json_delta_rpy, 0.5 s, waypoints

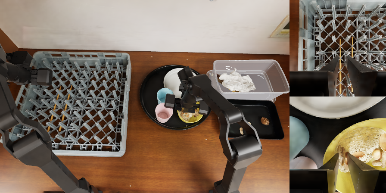R 363 -132 31, -3 7 -100, -19 -98 -6, 15. L 434 477 200, 38 0 -92, -3 -100 -1, 13. Camera 56 40 805, 44 0 -90, 0 -100 -1

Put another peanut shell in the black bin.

{"right": {"position": {"x": -0.6, "y": -0.2, "z": 3.0}, "grip": 0.02}, "left": {"position": {"x": 0.0, "y": 0.1, "z": 0.1}, "rotation": {"roll": 0.0, "pitch": 0.1, "yaw": 0.0}}}
